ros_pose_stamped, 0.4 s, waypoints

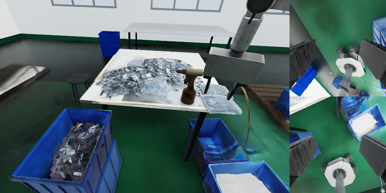R 686 -285 334, 21 -9 -97, -43 -90 -1, 72. L 439 771 153, -45 1 -89, 80 -44 -41, 72. Base. Camera 251 -3 624, 81 -1 -59, 1 -100 3
right_pose: {position: {x: 0.6858, y: -0.2846, z: 0.3344}, orientation: {x: 0.969, y: -0.219, z: 0.113, w: 0.023}}
right_gripper: {position: 0.0720}
left_pose: {position: {x: 0.4394, y: 0.7712, z: 0.1530}, orientation: {x: -0.826, y: -0.515, z: 0.192, w: 0.126}}
left_gripper: {position: 0.0720}
base: {forward: 0.0000, left: 0.0000, turn_left: 0.000}

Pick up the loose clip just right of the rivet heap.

right_pose: {position: {x: 0.6856, y: -0.2847, z: 0.3342}, orientation: {x: 0.969, y: -0.219, z: 0.113, w: 0.023}}
left_pose: {position: {x: 0.4392, y: 0.7714, z: 0.1531}, orientation: {x: -0.826, y: -0.514, z: 0.192, w: 0.126}}
base: {forward: 0.0156, left: -0.0136, turn_left: 0.012}
